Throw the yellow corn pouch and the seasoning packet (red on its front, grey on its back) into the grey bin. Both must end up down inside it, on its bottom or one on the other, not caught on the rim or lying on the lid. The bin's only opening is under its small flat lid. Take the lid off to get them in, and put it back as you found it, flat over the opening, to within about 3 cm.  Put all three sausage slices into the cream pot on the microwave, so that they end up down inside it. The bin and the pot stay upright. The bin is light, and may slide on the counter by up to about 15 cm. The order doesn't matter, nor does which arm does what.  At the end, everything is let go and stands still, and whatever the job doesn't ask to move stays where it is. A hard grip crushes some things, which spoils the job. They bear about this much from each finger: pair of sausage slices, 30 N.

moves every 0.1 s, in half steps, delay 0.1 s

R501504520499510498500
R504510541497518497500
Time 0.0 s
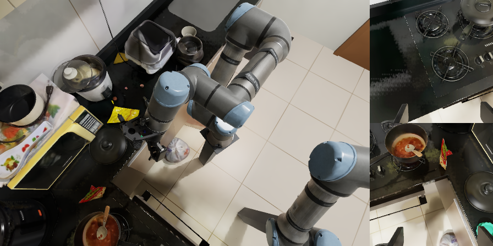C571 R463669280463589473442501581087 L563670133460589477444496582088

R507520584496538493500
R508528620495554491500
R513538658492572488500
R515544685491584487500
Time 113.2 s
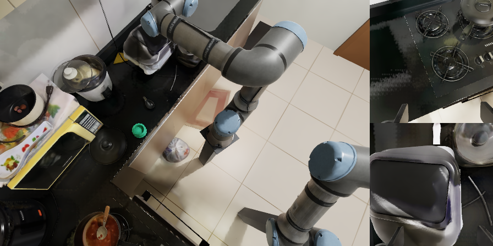C571 R466696437483598513579521442087 L563670133460589477444496582088

hold
hold
hold
hold
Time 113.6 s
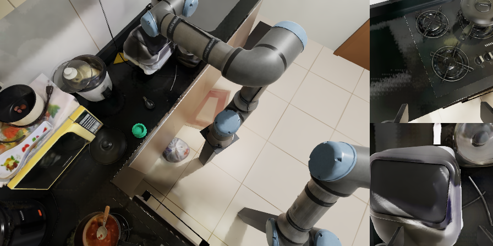C571 R465695437483598513579521442087 L563670133460589477444496582088

hold
hold
hold
hold
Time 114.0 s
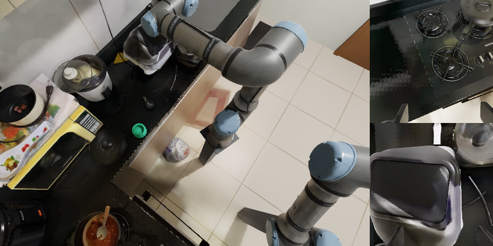C571 R466695437483598513579521442087 L563670133460589477444496582088

done
